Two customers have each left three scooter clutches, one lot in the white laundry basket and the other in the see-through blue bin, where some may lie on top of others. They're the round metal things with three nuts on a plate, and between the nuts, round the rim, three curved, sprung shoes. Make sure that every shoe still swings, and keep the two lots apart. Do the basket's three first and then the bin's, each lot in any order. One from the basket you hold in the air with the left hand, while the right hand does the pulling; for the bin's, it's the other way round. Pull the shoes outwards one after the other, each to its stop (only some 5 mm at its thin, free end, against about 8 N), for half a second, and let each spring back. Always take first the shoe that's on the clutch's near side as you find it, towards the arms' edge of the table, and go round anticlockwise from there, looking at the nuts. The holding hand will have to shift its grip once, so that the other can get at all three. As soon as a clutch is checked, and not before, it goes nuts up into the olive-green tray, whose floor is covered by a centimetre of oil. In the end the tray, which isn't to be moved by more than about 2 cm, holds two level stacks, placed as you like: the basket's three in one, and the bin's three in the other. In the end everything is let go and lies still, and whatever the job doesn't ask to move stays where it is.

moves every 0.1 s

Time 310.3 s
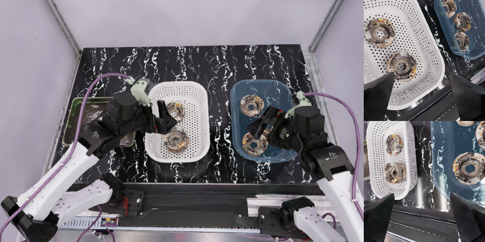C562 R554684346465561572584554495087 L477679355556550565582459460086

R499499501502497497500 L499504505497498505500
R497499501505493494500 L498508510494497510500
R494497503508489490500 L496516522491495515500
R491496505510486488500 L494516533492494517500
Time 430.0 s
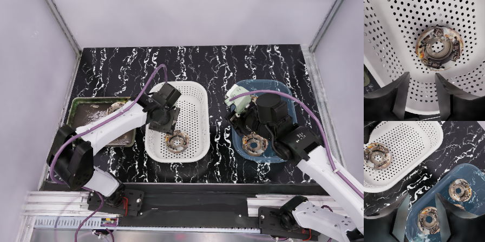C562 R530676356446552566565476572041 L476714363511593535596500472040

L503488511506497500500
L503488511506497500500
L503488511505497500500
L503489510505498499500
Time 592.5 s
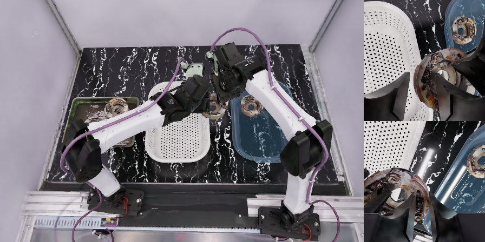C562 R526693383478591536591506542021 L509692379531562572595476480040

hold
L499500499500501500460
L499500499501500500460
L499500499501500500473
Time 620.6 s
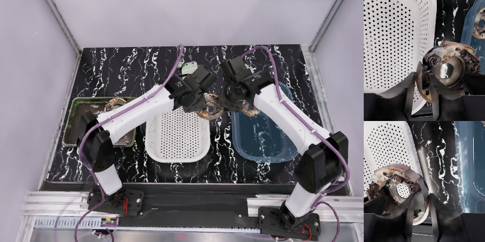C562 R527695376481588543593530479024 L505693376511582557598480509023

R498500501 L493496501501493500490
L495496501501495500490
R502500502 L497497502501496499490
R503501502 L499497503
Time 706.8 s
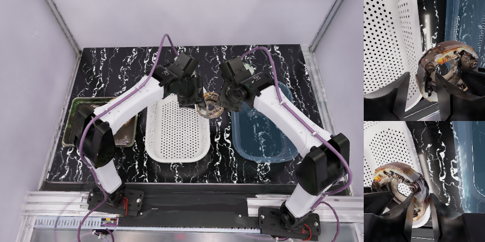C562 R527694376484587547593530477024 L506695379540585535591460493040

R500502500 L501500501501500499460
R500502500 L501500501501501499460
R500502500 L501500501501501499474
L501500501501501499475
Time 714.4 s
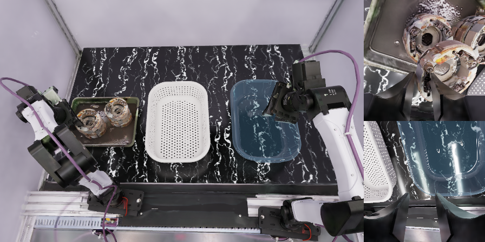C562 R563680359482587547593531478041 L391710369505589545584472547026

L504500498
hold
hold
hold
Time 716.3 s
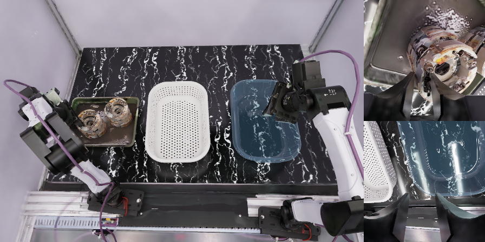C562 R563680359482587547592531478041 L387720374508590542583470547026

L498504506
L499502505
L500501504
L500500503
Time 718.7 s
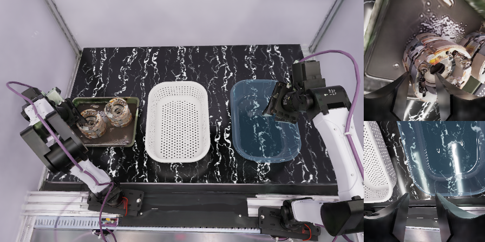C562 R563680359482587547592531478041 L388721377510588547582466546040

L494511491494499503500
L495510491494499503500
L495498493495499503500
L497488495497500502500
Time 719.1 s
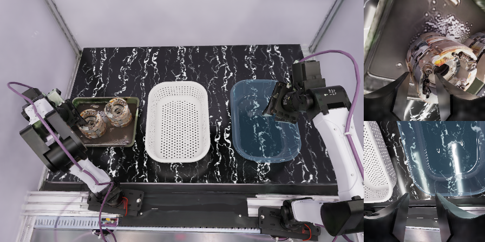C562 R563680359482587547592531478041 L387722376509589544582469547040

L503465488
L507444482
L517434466501500503500
L525432452502500503500
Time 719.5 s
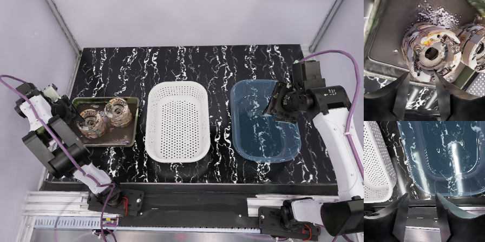C562 R563680359482587547592531478041 L390710373508589545583469547040

L525451452
L520472460
L515490471496502497500
L512497478496502497500
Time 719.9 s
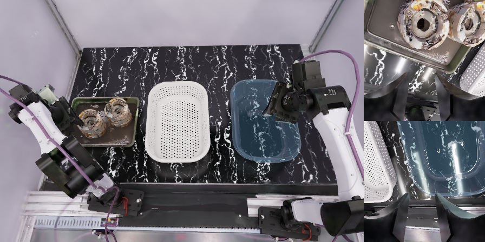C562 R563680359482587547592531478041 L395700363506589545583470547040

L510496481498502498500
L509494483
L509493484
L509494484
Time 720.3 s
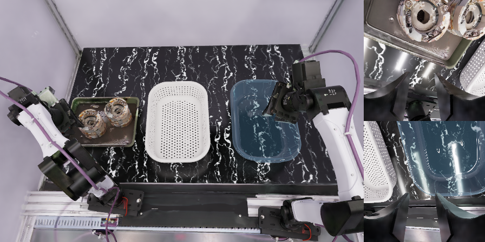C562 R563680359482587547592531478041 L396698360506589544583471548040

L509496485
L508497487
L507499490
L506500491
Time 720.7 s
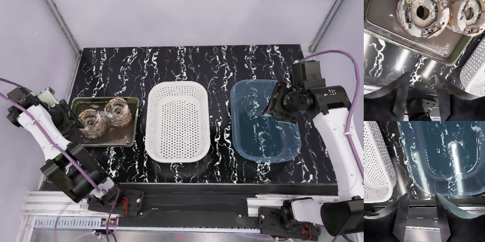C562 R563680359482587547592531478041 L397697359506589544583471547040

L506500492
L506500492
L505500494
L503500496
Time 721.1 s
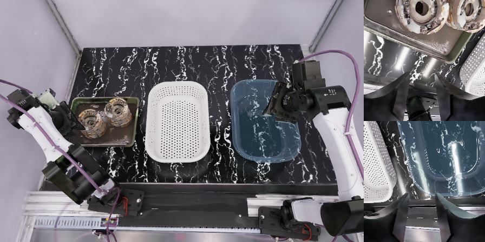C562 R563680359482587547592531478041 L398697357507589544583470547040

L501500498
hold
hold
hold
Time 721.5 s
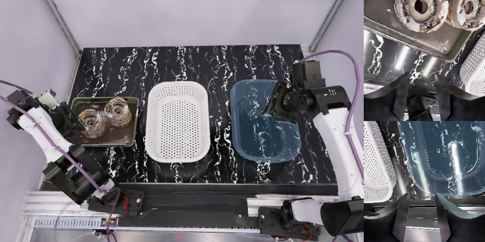C562 R563680359482587547592531478041 L399697357508589544583470546040

hold
hold
hold
hold
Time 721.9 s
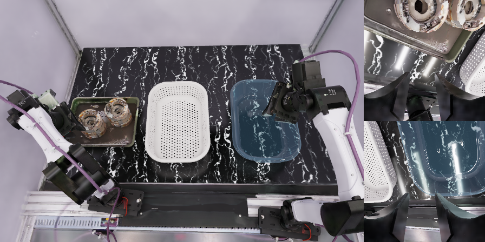C562 R563680359482587547592531478041 L399697357508589544583470546040

hold
hold
hold
hold
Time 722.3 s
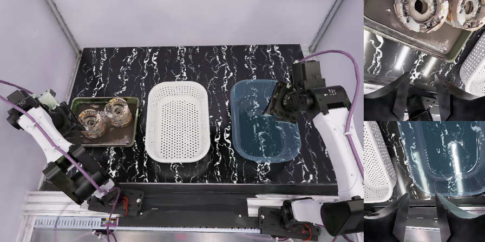C562 R563680359482587547592531478041 L399697357508589544583470546040

hold
hold
hold
hold
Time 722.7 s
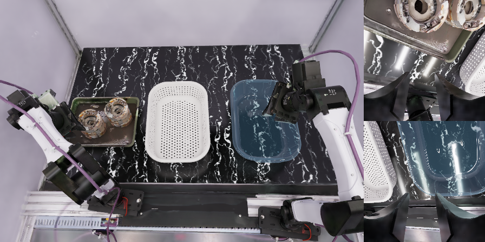C562 R563680359482587547592531478041 L399697357508589544583470546040

done
